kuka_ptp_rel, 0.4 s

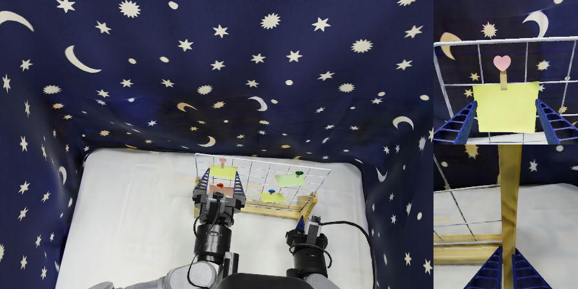R joints -7 -43 47 -110 40 52 -3, 419 -234 75, 90 -5 -42, -6 -100 0, 13. L joints -25 24 -56 -121 -56 71 18, 460 43 308, 100 -7 2, -7 -100 0, 74. Camera 75 54 1230, 45 1 -89, 7 -100 2

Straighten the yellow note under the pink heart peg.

R: GRIP(8.2)
L: PTP_REL {A1 -0.33, A2 -1.37, A3 -0.56, A4 1.25, A5 -0.71, A6 0.30, A7 -0.06}
L: GRIP(63.9)
